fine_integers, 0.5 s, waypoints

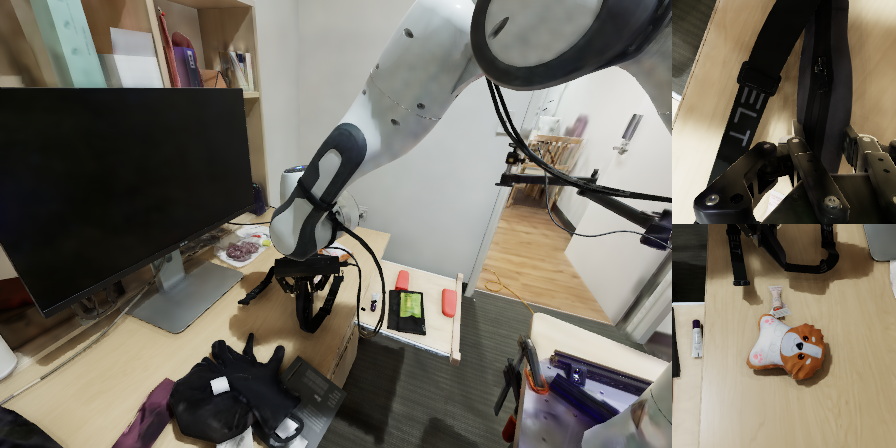R 615 -25 39, -3 -1 -100, 73 69 -3, 33. Camera 250 384 551, 50 -73 -47, -81 -59 5
61497,-2546,3943,-12313,-28624,264,3321

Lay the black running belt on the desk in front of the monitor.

61774,-2093,2166,-12417,-28802,19,39
